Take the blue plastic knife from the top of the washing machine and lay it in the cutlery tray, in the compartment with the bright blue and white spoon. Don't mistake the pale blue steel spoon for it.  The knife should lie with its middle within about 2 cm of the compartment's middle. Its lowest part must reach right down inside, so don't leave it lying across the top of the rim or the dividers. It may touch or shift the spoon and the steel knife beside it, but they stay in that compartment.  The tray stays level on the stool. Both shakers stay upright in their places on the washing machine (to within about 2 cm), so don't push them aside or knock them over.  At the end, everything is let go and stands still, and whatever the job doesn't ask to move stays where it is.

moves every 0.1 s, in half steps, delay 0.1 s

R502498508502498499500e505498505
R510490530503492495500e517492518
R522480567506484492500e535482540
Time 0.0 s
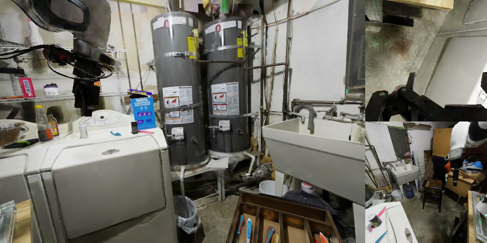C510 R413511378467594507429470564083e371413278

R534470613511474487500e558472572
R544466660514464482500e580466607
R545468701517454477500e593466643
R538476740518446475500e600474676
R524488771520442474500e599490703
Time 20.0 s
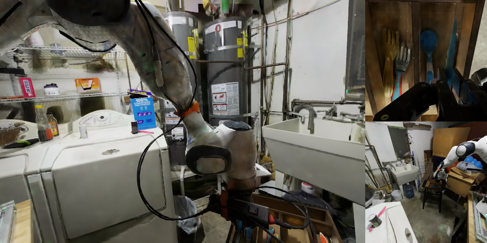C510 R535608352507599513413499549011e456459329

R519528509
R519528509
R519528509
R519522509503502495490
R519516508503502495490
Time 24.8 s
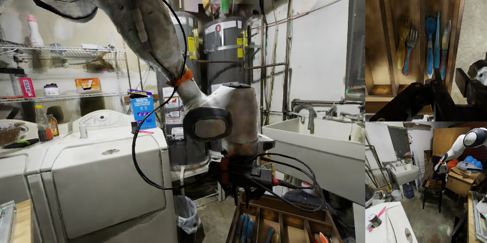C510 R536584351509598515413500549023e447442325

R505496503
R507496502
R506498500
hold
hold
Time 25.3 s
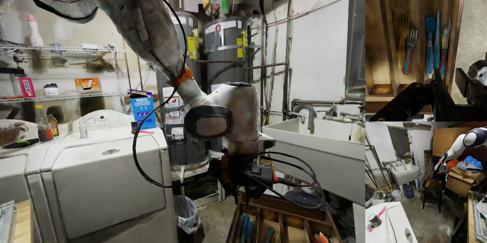C510 R537583352508599515413500549023e447442326

hold
hold
hold
hold
hold
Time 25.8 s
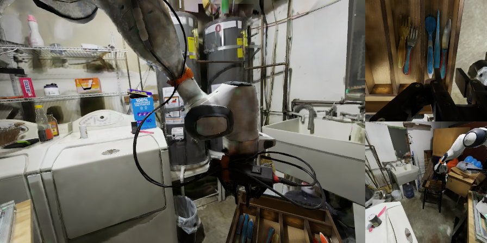C510 R537583352508599515413500549023e447442326

hold
hold
hold
hold
hold
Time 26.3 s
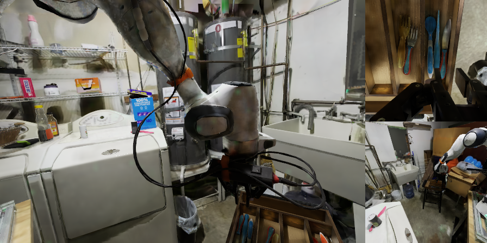C510 R537583352508599515413500549023e447442326

hold
hold
hold
hold
hold
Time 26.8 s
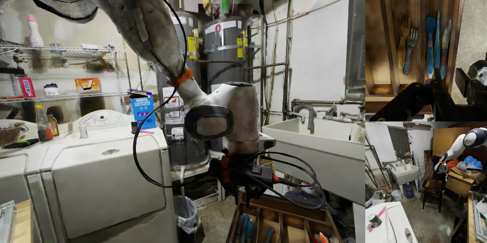C510 R537583352508599515413500549023e447442326

done
